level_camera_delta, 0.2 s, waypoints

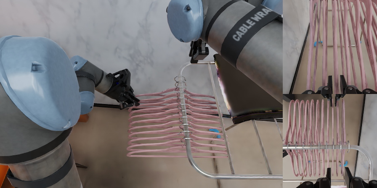R 162 479 446, 0 100 0, 0 0 100, 26. L -21 759 447, 64 77 0, -1 0 -100, 16. Camera 761, 0 84 54, 100 0 0

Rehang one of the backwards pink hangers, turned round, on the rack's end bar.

R500500500500500500501 L519522498500500500499
